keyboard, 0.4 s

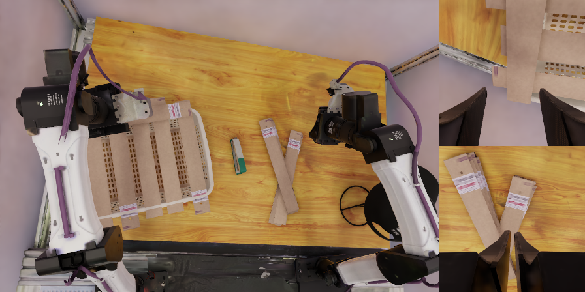R 417 669 139, 0 92 39, 100 -1 3, 4. L -177 646 160, 16 96 22, 22 19 -96, 57. Camera 827, 19 97 14, 98 -19 0

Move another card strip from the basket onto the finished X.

L> a4 w1 e1
